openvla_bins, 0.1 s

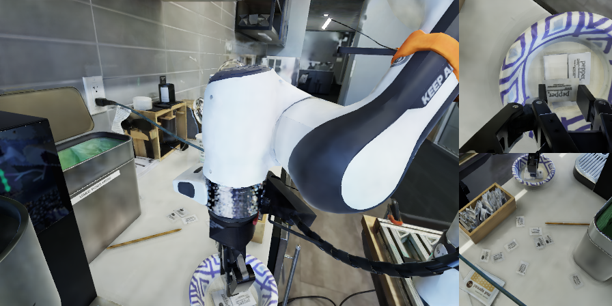R -1 221 390, -4 91 41, 30 40 -86, 38. Camera 400, 6 -91 -40

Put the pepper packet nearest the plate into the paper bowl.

129 130 129 129 128 128 1
